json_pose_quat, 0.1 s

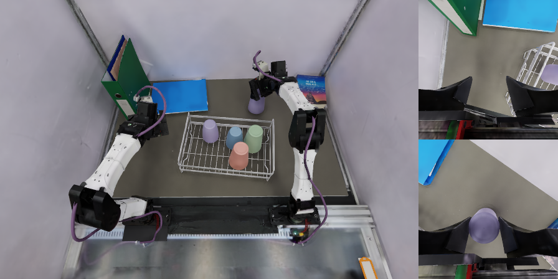R 580 -201 107, 60 41 -69, 56 -83 -1, 68. L 315 282 181, 65 21 -73, 25 -97 -6, 86. Camera -163 8 944, 49 4 -87, 0 -100 -4
{"right": {"position": [0.580, -0.201, 0.107], "rotation": [0.122, -0.879, -0.266, -0.376], "gripper": 0.068}, "left": {"position": [0.315, 0.282, 0.181], "rotation": [0.075, -0.925, -0.104, -0.358], "gripper": 0.086}}

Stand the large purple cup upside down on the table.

{"right": {"position": [0.586, -0.199, 0.110], "rotation": [0.128, -0.871, -0.272, -0.389], "gripper": 0.040}}
